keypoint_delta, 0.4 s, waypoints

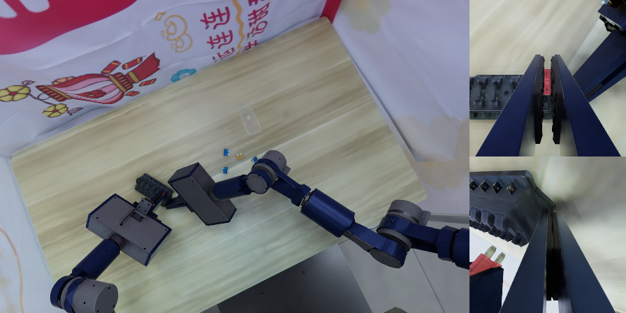R -160 847 7, -71 69 -14, 58 45 -69, 0. L -175 796 25, 34 76 55, 86 -1 -52, 4. Camera 868, 1 99 16, 100 -1 0

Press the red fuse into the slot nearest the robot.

R502503501503502499503502499 L498506500497500501504500496
